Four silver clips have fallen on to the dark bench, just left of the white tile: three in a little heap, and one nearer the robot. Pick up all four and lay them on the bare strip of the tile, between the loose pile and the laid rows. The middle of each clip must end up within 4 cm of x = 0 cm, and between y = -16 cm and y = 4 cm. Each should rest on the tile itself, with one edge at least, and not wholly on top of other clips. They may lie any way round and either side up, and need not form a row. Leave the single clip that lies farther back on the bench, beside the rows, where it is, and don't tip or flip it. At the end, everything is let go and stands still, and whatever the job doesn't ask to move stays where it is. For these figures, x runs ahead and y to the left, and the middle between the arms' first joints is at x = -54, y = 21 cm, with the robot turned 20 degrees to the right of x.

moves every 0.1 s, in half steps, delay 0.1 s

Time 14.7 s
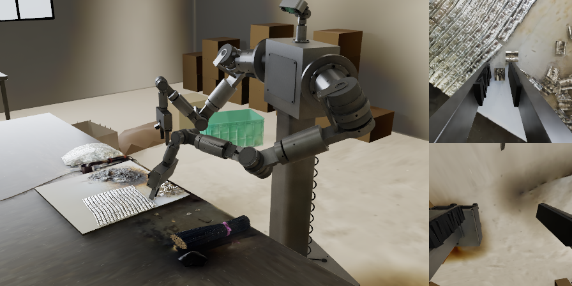C520 R433704815500600501463499593096e480685841 L433717675461591513532501595022e533652626

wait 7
L510490497
L519478492
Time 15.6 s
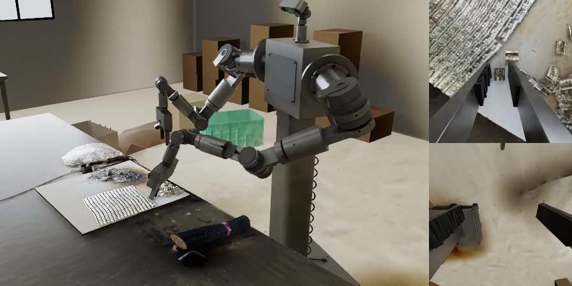C520 R433704815500600501463499593096e480685841 L434716675461591513532501595022e533652625

L546482477495504494500
L571488465493510488500
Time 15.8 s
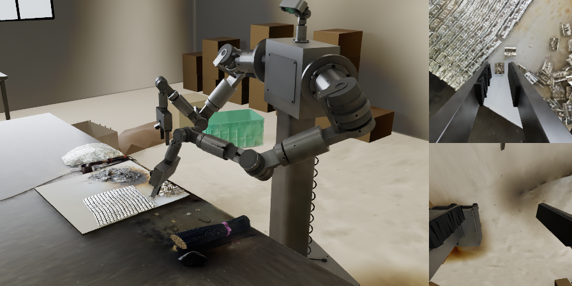C520 R433704815500600501463499593096e480685841 L435714674461591513533501595022e533653623

L591496454486520475500
L605502446479528463500
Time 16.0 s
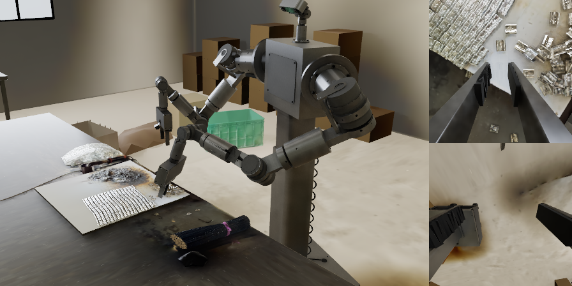C520 R433704815500600501463499593096e480685841 L447713669470595510539503592022e535657618

L594500452483528465500
L585504456487524470500
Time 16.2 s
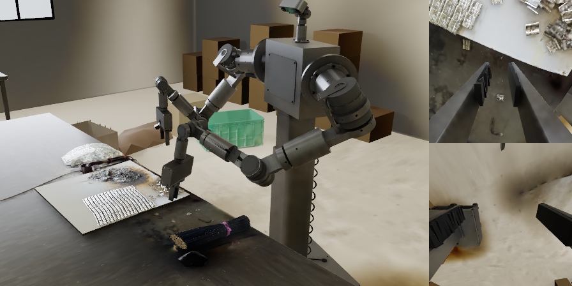C520 R433704815500600501463499593096e480685841 L456713664481598506547504588022e534656616

L563520466491516482500
L540534479497508490500
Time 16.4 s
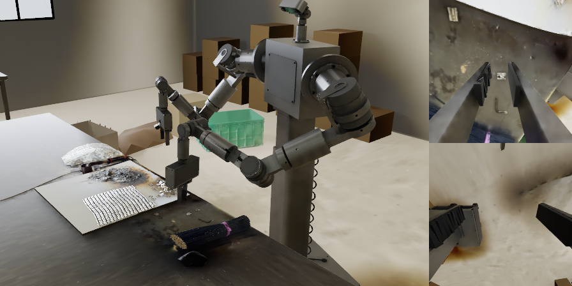C520 R433704815500600501463499593096e480685841 L467714658495600501557502582022e534657614

L524534489498504494500
L506526498
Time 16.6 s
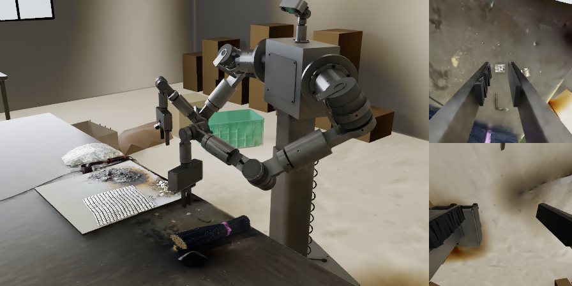C520 R433704815500600501463499593096e480685841 L471718657498600500559501581022e536659613

L502514499
hold
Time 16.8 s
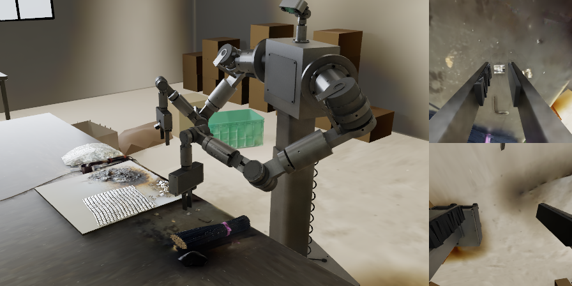C520 R433704815500600501463499593096e480685841 L471720656498600500559501580022e536660613

hold
hold
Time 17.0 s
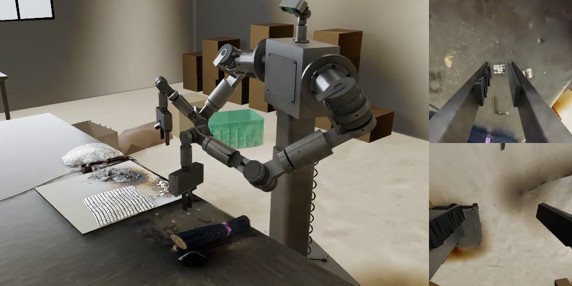C520 R433704815500600501463499593096e480685841 L471720656498600500559501581022e536660613

L500508500500496500500
L500518500
L502520499
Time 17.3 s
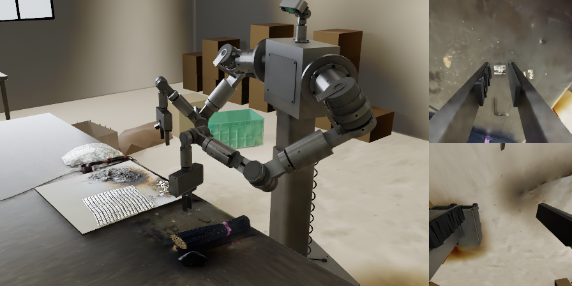C520 R433704815500600501463499593096e480685841 L471722656498600500558501581022e537660613

L502520499
L502516499
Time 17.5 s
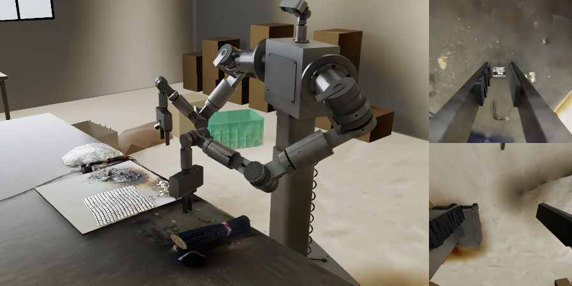C520 R433704815500600501463499593096e480685841 L471724656498600500558501582022e537661613

L502510499
L500506500
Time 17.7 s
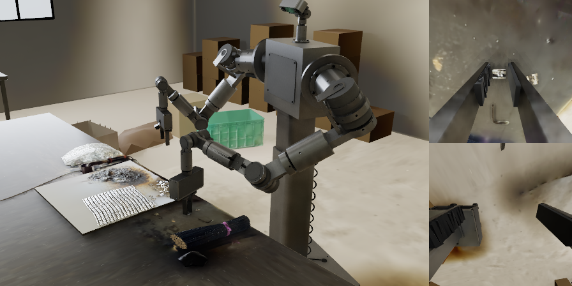C520 R433704815500600501463499593096e480685841 L471725656498600500558501582022e538661613

hold
L500502500500498500495
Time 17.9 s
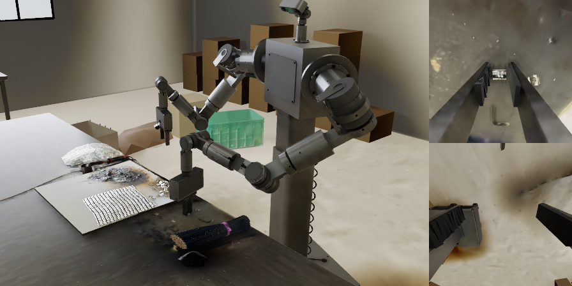C520 R433704815500600501463499593096e480685841 L471726656498600500558501582022e538661613

L500502500500498500495
L500500500500500500493
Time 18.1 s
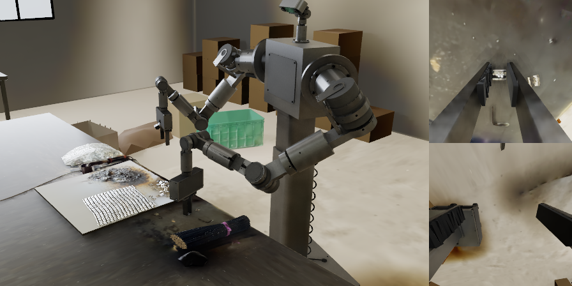C520 R433704815500600501463499593096e480685841 L471726656498600500558501582019e538661613

L500500500500500500495
L500500500500500500494
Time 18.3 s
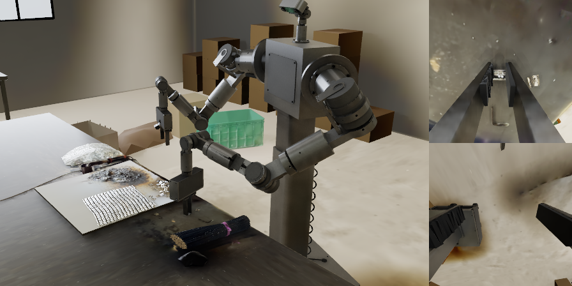C520 R433704815500600501463499593096e480685841 L471726656498600500558501582015e538661613

L500500500500500500495
L500500500500500500495
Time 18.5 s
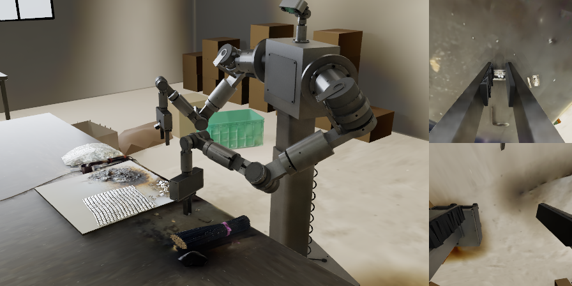C520 R433704815500600501463499593096e480685841 L471726656498600500558501582015e538661613

L500500500500500500507
hold
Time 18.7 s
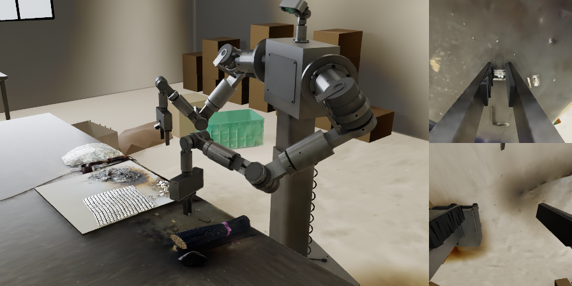C520 R433704815500600501463499593096e480685841 L471726656498600500558501582015e538661613

hold
hold
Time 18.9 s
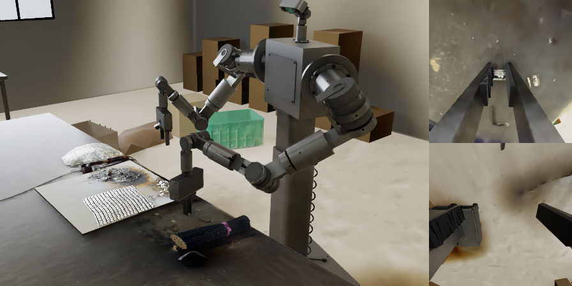C520 R433704815500600501463499593096e480685841 L471726656498600500558501582015e538661613

L500486500
L500472500
L483450508503494508500
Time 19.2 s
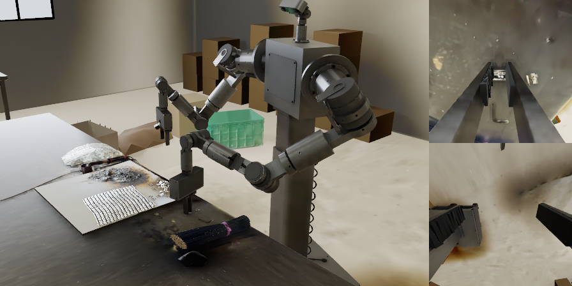C520 R433704815500600501463499593096e480685841 L472724656499600499558501582015e537661613

L467432516507488515500
L431452531513478530500
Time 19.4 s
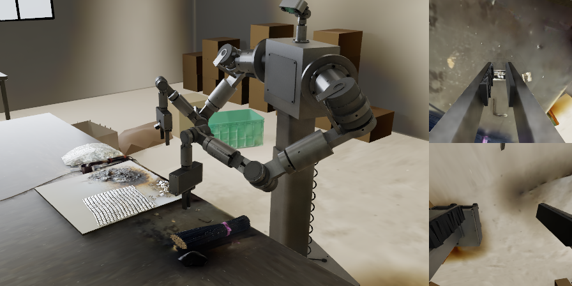C520 R433704815500600501463499593096e480685841 L470720657496600500556502583015e537660612

L398478544519470541500
L408494541519474534500
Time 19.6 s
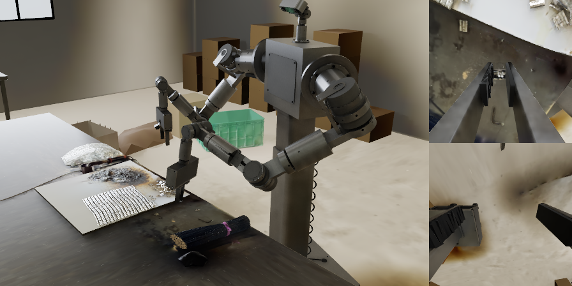C520 R433704815500600501463499593096e480685841 L462713660484599505548504588015e536660612

L418502538517480528500
L435512530511488517500
